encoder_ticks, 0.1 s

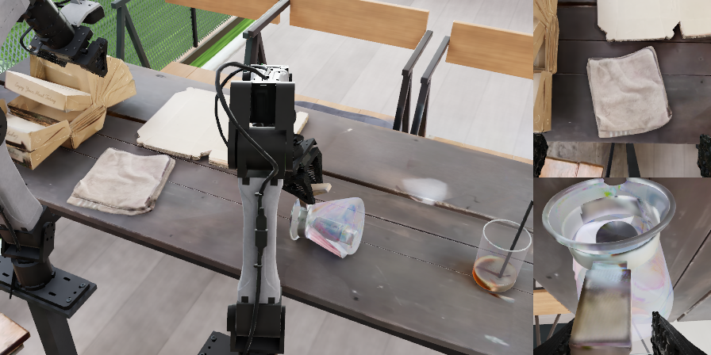R joints 22 112 91 -79 31 -63, 337 -184 117, 5 -54 -84, 100 -2 7, 42. L joints 13 78 100 -84 6 11, 280 278 312, 48 1 -88, 0 -100 -1, 94. Camera -534 -495 877, 71 33 -62, 43 -90 0
2301,3323,3080,1150,2402,1331,42,2195,2931,3182,1096,2118,2177,94

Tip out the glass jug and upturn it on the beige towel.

2239,3242,3035,1218,2263,1217,42,2195,2931,3182,1096,2118,2177,94
